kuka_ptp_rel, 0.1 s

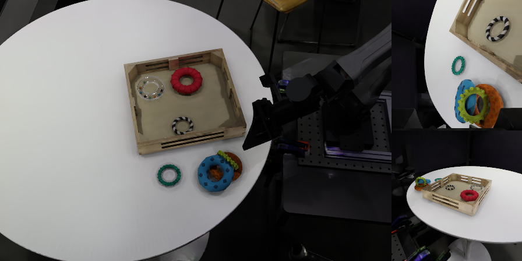R joints 33 67 40 -1 15 70, 315 204 109, 86 25 -45, -25 -57 -79, 31. Camera 402 740 1071, 4 -51 -86, -100 -9 0

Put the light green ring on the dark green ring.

PTP_REL {A1 -0.53, A2 2.69, A3 1.60, A4 0.06, A5 -0.17, A6 0.02}
GRIP(31.0)
